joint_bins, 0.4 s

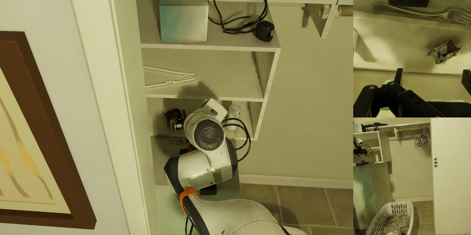R joints 42 5 14 -103 -14 159 14, 633 -427 916, 62 -48 -62, 61 79 0, 83. Camera 116 116 1643, 54 -49 -69, -69 -73 -1

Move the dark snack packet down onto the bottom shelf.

127 127 128 126 128 128 128 239
